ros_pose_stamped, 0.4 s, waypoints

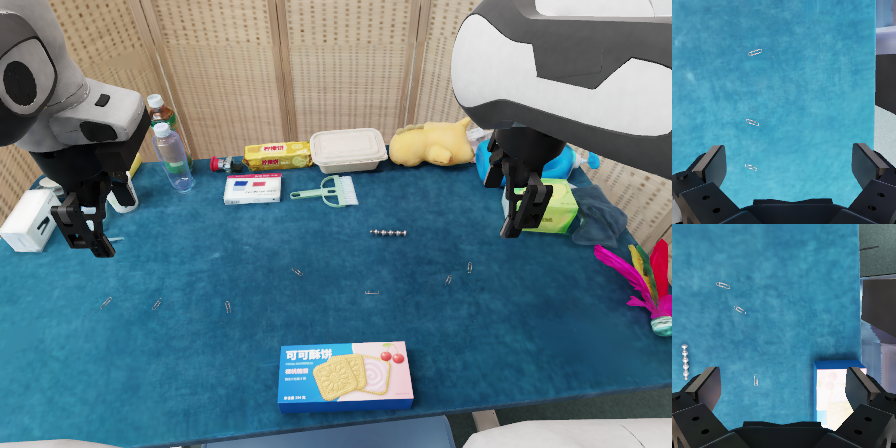R 336 -260 318, 2 1 -100, -100 4 -2, 85. L 333 254 309, -1 1 -100, -100 0 1, 85. Camera -52 -32 728, 67 -1 -74, -3 -100 -1
right_pose: {position: {x: 0.3356, y: -0.2601, z: 0.3178}, orientation: {x: -0.694, y: 0.720, z: -0.003, w: 0.009}}
right_gripper: {position: 0.0849}
left_pose: {position: {x: 0.3327, y: 0.2542, z: 0.3092}, orientation: {x: 0.707, y: -0.707, z: -0.005, w: 0.001}}
left_gripper: {position: 0.0849}

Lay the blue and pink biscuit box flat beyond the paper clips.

right_pose: {position: {x: 0.3261, y: -0.2527, z: 0.2975}, orientation: {x: -0.694, y: 0.720, z: 0.012, w: -0.006}}
right_gripper: {position: 0.0403}
left_pose: {position: {x: 0.3232, y: 0.2376, z: 0.2884}, orientation: {x: 0.707, y: -0.707, z: -0.015, w: 0.013}}
left_gripper: {position: 0.0500}
